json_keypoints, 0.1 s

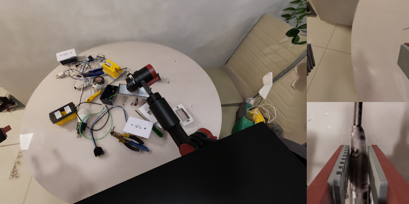R 580 -126 39, 49 -15 -86, -45 -88 -10, 14. L 541 448 131, 76 -1 -65, -1 -100 1, 70. Base. Head -22 55. Camera 104 -25 658, 53 -22 -82, -38 -93 0
{"right": {"points": [521.6, -107.8, 142.1, 587.9, -111.0, 40.7, 572.5, -141.0, 37.2]}, "left": {"points": [450.2, 449.3, 209.7, 540.4, 402.5, 131.7, 541.4, 492.5, 130.8]}, "base": [0.0, 0.0, 0.000], "head": [-0.384, 0.959]}

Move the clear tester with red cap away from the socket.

{"right": {"points": [525.3, -109.3, 139.8, 587.6, -113.7, 36.3, 574.2, -139.4, 33.4]}, "left": {"points": [450.1, 449.2, 209.5, 540.4, 402.5, 131.5, 541.4, 492.5, 130.6]}, "head": [-0.383, 0.956]}
